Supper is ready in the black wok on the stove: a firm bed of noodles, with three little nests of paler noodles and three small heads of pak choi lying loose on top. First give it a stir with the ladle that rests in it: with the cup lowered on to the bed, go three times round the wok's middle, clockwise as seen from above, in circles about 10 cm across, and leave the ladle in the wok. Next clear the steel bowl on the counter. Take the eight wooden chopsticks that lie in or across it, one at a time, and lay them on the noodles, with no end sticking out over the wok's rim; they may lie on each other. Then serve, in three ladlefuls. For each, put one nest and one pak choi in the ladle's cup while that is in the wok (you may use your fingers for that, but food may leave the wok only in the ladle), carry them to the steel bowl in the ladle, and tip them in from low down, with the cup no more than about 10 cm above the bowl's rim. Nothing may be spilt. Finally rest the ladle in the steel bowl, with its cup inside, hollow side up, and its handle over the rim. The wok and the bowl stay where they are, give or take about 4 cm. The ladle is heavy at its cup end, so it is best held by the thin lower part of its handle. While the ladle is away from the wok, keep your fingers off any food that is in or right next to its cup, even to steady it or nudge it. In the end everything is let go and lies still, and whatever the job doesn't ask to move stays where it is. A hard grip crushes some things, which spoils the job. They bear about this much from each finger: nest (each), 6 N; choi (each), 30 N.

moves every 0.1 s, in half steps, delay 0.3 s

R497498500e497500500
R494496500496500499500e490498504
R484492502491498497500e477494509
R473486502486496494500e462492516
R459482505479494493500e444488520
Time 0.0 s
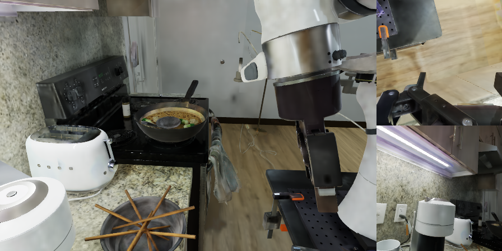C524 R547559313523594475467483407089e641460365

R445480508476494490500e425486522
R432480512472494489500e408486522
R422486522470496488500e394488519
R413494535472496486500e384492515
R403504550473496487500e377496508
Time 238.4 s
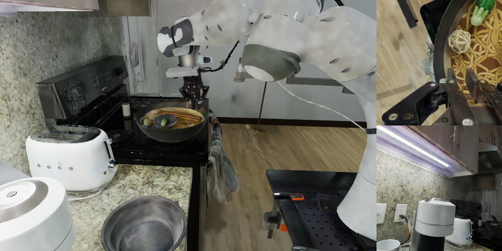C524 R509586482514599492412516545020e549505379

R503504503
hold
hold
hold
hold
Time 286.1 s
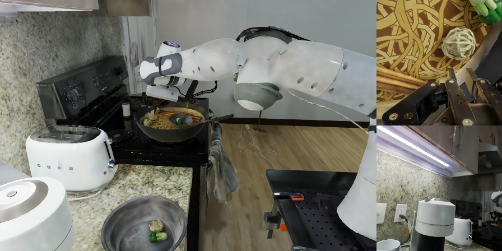C524 R456603513469591528405472483020e548530401

R496504490499498496500
R500504477499486490500
R504504467500476483500
R508506463503462477500
R515506459504454473500
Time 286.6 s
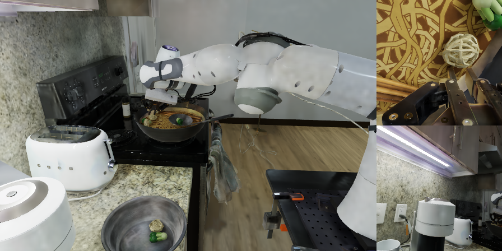C524 R454605512469591526405473483020e549532403

R525508455500454472500
R534508449494456469500
R545508443487474470500
R550508440481490470500
R553508440479508473500
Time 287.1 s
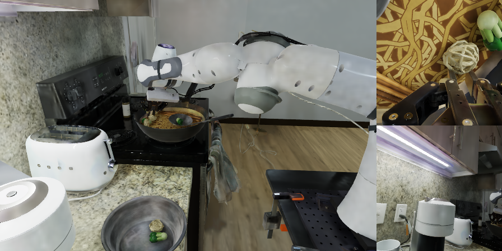C524 R455606507474594520410484460020e549532403

R553508440479522476500
R549508442480536478500
R548508440481544479500
R543508436483546480500
R540508433486548480500
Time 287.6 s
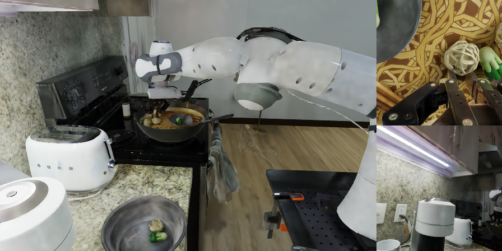C524 R461607498487599508407490465020e549529402

R536508429487548482500
R535508425490546485500
R530506421493544487500
R529506419494540492500
R528504426496532493500
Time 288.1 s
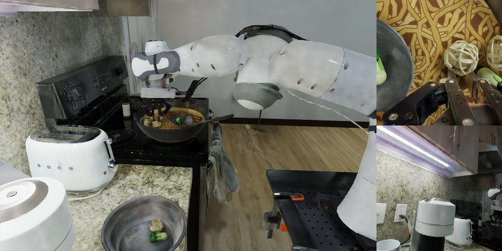C524 R464607488496600502400496494020e548528398

R528504435496526496500
R527496456496518496500
R527486473497512497500
R525466486499504499500
R527446493
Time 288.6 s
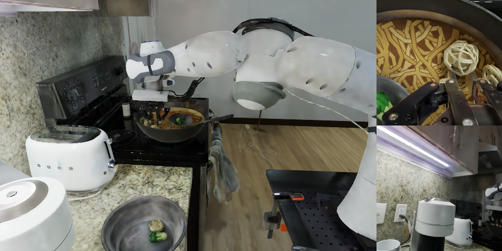C524 R465607478499600501401499512020e545524390

R528418494499492499500
R531400494497484497500
R534402491497478497500
R532412490499476499500
R530436487499478499500
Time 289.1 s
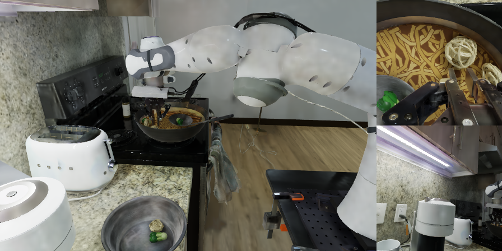C524 R466602478499600501401499512020e545521388

R530456484497482497500
R527476484499488496500
R527486487499492496500
R524492487499494496500
R524492487
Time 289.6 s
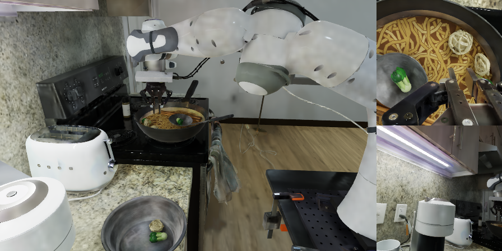C524 R467589479499600500400499501020e547515388

R523490489
R521490490
R518490490
R515494493
R513496496
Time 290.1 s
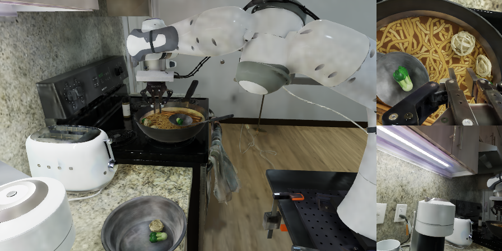C524 R468589478500600500400500498020e547514388

R508500500
R503502503
R499502504
R497502503
R494502503
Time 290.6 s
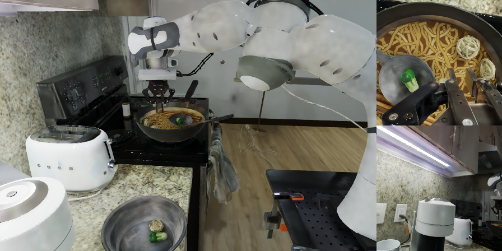C524 R471587477501600499400501498020e547512386

R494502503
R496502504
R496502504
R496502504
R496500504
R496500504
R496500504
R496500504
R496502504
R497502503
R499502504
R499502504
R500502503
R528508500503484503500
R558514495506468503500
R586518487506456503500
R606516472504450504500
R616510459501448504500
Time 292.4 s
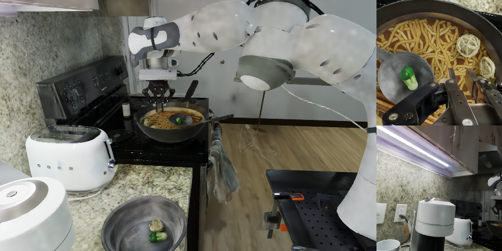C524 R471588479500600502400500491020e547510383

R621508454500446506500
R624508451500446506500
R624510451500446506500
R594506453499462504500
R584514454499466504518
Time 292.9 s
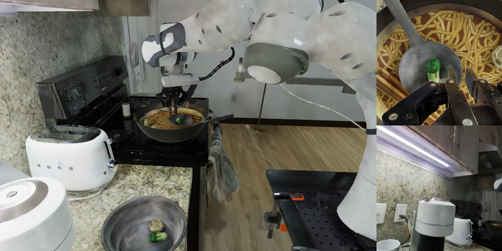C524 R487592479498600508408501460020e549503373

R573518460499468504518
R568520466499470504515
R552526470499478504505
R534528471497488506500
R518528473496492507500
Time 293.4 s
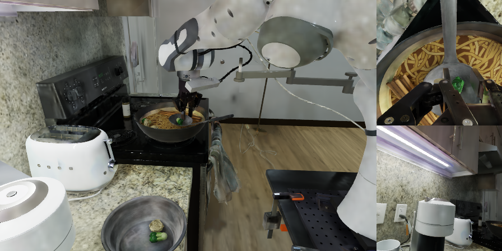C524 R501595477496599510420503440038e552496367

R510526476496496507500
R507522479496496507500
R507520484496498507500
R507520487496498507500
R508520491496500507500
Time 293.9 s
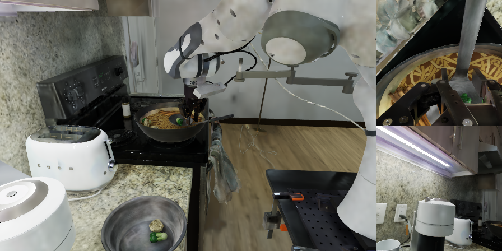C524 R504600475496599510424504435038e553495366

R510516493497500506500
R510512493497500506500
R510508493
R510506493
R510504493
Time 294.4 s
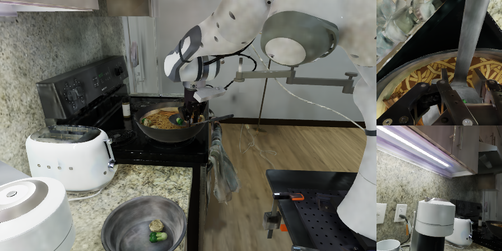C524 R504603474496600509424503435038e553495366

R510504493
R508504491
R506500491
R500498492
R497494492
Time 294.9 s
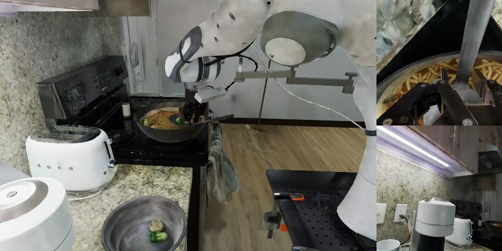C524 R505604475495599509424502435038e553495366

R496494493
R497494494
R500498497
hold
hold
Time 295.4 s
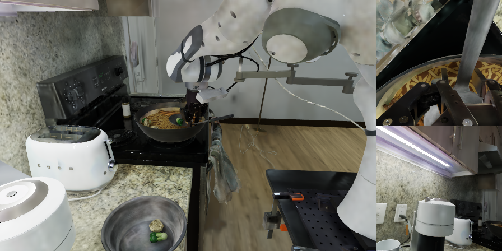C524 R505604474493599508424500435038e553494367

hold
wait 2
R500500503501500499462
R500500503501500499462
R501500501501500499466
R501500501501500499475
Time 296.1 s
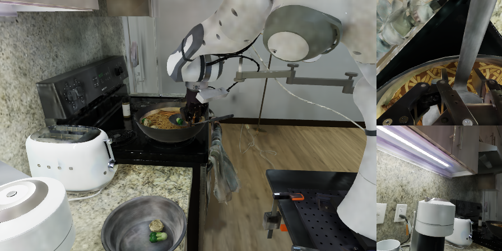C524 R505603473493599508424499435034e554494366

R501500501501500499481
R501500501501500499481
R501500501500500497481
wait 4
R496468510504488493490
R490436516507478487490
R479430521510466482490
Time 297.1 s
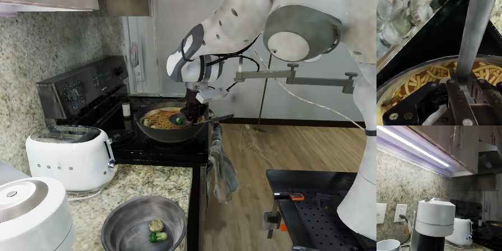C524 R505603473493599508424500435019e554494366

R469434526510458479490
R468448527508454477490
R469460531508452474490
R472466534507452470490
R472468540507452470490
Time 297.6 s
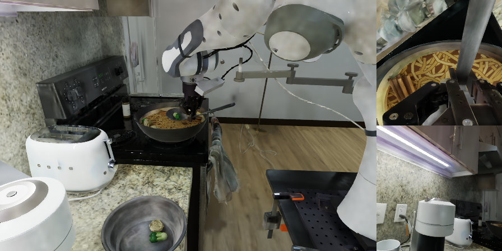C524 R503594476502599514439512422019e554494365

R471468541505454469490
R469468543504454467490
R471474538510460465490
R473482536515464462490
R479498527525476463490
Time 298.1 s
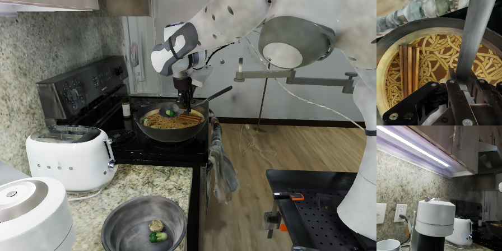C524 R499589479514597521465524409019e552497366

R485510519534486463490
R492512514534494469490
R493508513534498474490
R490502513527500484490
R490498513520502491490
